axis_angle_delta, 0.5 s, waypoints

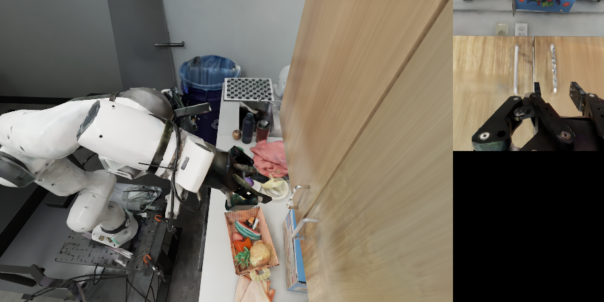R 624 -106 650, 81 8 -57, -10 99 0, 44. Camera 573 -356 1057, -8 65 -76, 99 12 0

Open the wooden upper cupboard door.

position: 7.5 2.1 -6.3; rotation: -0.39 0.61 0.69 0.3; gripper: 4.1
